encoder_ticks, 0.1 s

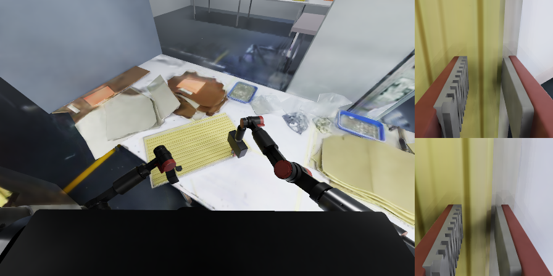R joints 149 -107 -63 -18 -33 76 76, 538 -166 22, 0 0 -100, -92 -39 0, 18. L joints -100 -91 143 -92 -7 99 13, 387 195 21, 1 -1 -100, -92 -40 0, 19. Torso joints 661. Base. Camera 109 2 786, 59 0 -81, 1 -100 0
3744,827,1328,1840,1677,2910,2913,18,910,1014,3670,996,1965,3171,2199,19,661,0,0,2048

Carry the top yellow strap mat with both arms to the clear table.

3745,827,1328,1841,1678,2911,2914,0,911,1013,3670,995,1964,3175,2200,0,661,0,0,2048
